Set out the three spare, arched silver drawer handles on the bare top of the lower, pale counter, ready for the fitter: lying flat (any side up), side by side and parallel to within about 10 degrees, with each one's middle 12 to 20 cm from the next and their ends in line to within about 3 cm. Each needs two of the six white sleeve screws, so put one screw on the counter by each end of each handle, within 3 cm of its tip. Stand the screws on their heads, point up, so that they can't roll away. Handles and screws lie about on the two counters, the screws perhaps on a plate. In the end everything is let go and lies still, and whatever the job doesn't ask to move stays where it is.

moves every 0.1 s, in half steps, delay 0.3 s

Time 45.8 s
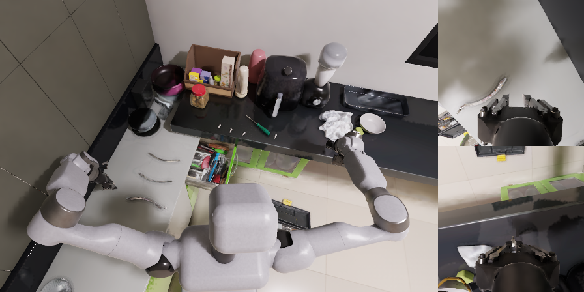C558 R650778422512584554410486541006e638689298 L377785365515598514435499576027e398656290

R367516493501514524494
R367516489499514525494
R367518484498514527494
R368516485498514527494e502514518
R369518479495514528494e503518520
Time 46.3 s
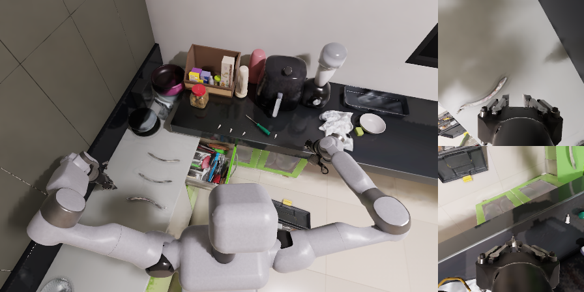C558 R617781420499584554423465553006e637688298 L377785365515598514435499576027e398656290

R369516479494514532494
R369516477494512532494
R371516478493512534494
R371516473491512533494e499522530
R374516472489512532494e498526533
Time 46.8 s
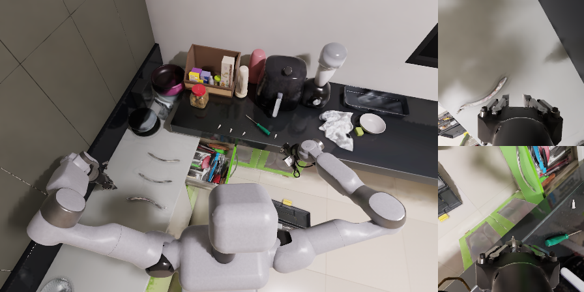C558 R586784416485584553442449564006e637690303 L377785365515598514435499576027e398656290

R370516471489512534494
R372518471489510534494
R373518468487510534494
R376518466483510532494
R374518466483508532494e483534555
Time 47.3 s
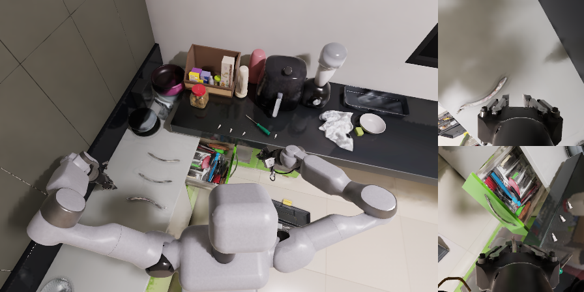C558 R552788409464580549468440574006e635694312 L377785365515598514435499576027e398656290

R375518468483510532494e482546557
R373520463481510533494
R373520463481506531494
R374522466480506529494
R375520468479508526494e458560569
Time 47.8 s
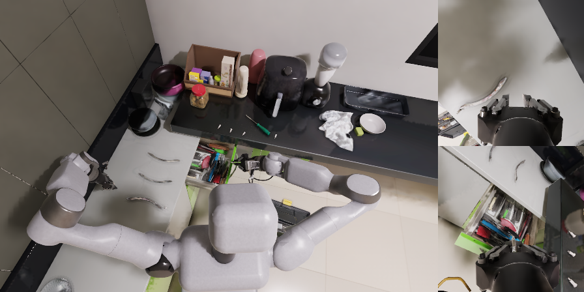C558 R515792400443571542497448585006e629701328 L377785365515598514435499576027e398656290

R376520471481508527494e455572566
R376520471479508526494
R375522468478506524494
R375520473480506522494
R377524473479506522494e429592550
